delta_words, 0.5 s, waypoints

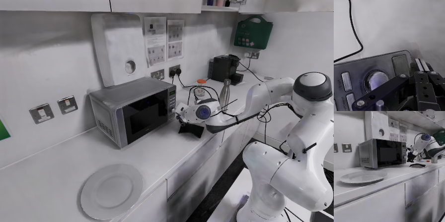R 72 578 901, -29 56 77, 20 83 -53, 0. Camera 626, 0 51 86, 100 0 0

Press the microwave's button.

R left 21 down 1 away 17 tipaway 1 ccw 3 open 1
